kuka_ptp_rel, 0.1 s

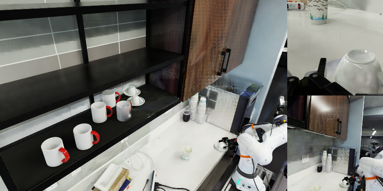R joints 56 -69 -138 -117 16 107 37, 276 -277 39, 63 77 -8, 77 -63 -1, 83. Camera -101 1219 1307, 59 -65 -48, -73 -68 0

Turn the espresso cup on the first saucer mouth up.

PTP_REL {A1 -0.01, A2 -0.05, A3 0.01, A4 0.04, A5 -0.01, A6 -0.04, A7 -0.05}
GRIP(44.6)
